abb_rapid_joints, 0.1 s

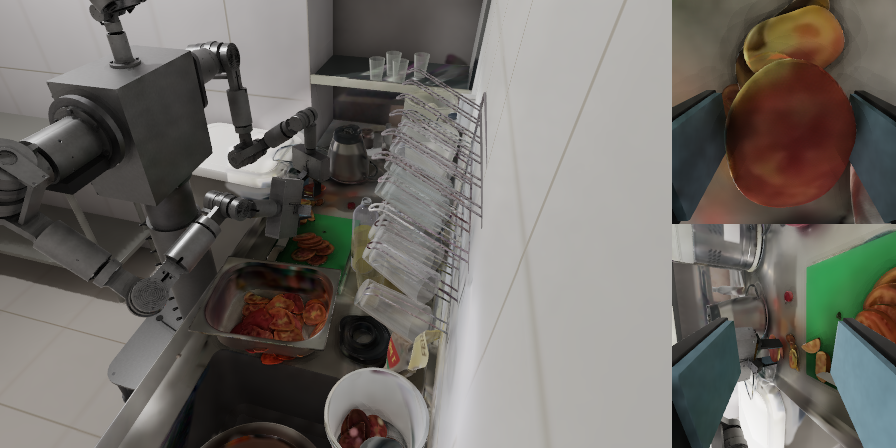R joints 140 -92 18 88 43 -45 -93, 397 72 212, 24 83 -51, -1 -52 -85, 45. L joints -96 -97 104 -120 3 127 107, 300 385 55, -1 -5 -100, -87 50 -1, 57. Camera 726 -793 888, -21 75 -63, 96 27 0
T_ROB_R: MoveAbsJ [140.1,-92.0,18.5,87.9,42.9,-44.7,-92.7], vmax, fine, tool0;
T_ROB_R: g_MoveTo 45.4;
T_ROB_L: MoveAbsJ [-95.8,-96.8,103.7,-120.0,2.8,127.3,107.3], vmax, fine, tool0;
T_ROB_L: g_MoveTo 57.3;

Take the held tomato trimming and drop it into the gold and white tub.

T_ROB_R: g_MoveTo 46.0;
T_ROB_L: MoveAbsJ [-95.9,-97.0,104.3,-120.0,2.8,126.9,106.6], vmax, fine, tool0;
T_ROB_L: g_MoveTo 46.4;
